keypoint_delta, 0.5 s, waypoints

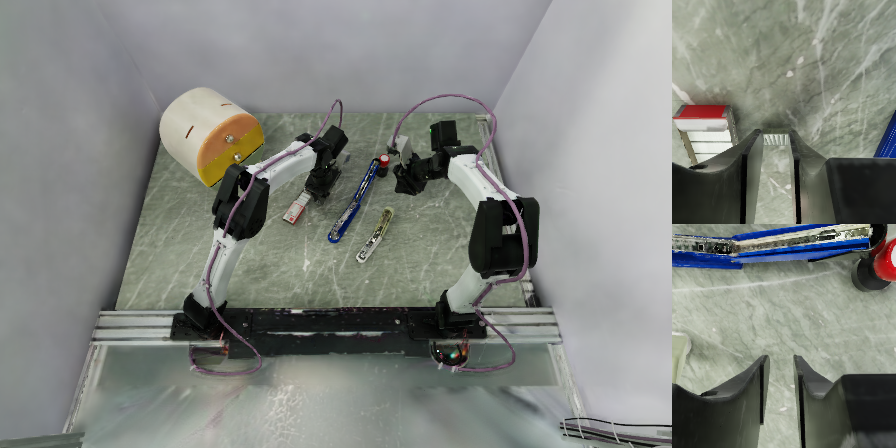R 186 826 554, -62 72 30, 44 0 90, 19. L -39 916 566, 10 98 19, 87 0 -49, 18. Camera 936, 1 89 46, 100 -1 0

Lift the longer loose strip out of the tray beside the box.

R500500500502500504498500496 L501502498492501498500501493
